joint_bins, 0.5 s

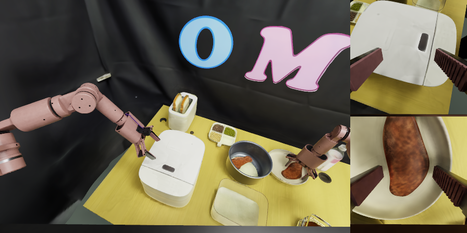R joints -76 58 115 -44 31 77 26, 470 -621 22, 1 1 -100, -83 -56 -1, 80. L joints -130 -77 141 -94 -60 69 29, 442 75 263, -7 -57 -82, -99 12 1, 81. Torso joints 237. Base. Camera 60 -1 841, 70 0 -71, 1 -100 0

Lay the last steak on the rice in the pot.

130 129 128 134 127 123 125 243 128 128 128 128 128 128 128 255 128 128 128 128
